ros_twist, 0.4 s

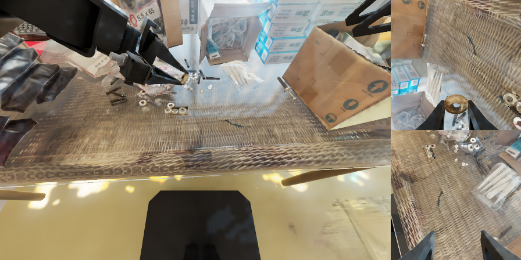R 480 -244 236, 21 64 -74, 93 -36 -5, 46. L 453 58 155, 9 -77 -63, -39 55 -74, 23. Base. Camera 219 26 332, 50 0 -86, 0 -100 0

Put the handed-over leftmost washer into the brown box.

right_twist: {linear: {x: -0.015, y: 0.087, z: 0.010}, angular: {x: 0.28, y: -0.13, z: 0.06}}
right_gripper: {position: 0.046}
left_twist: {linear: {x: 0.005, y: -0.061, z: 0.039}, angular: {x: -0.34, y: -0.21, z: -0.27}}
left_gripper: {position: 0.000}
cmd_vel: {linear: {x: 0.000, y: 0.000}, angular: {z: 0.000}}
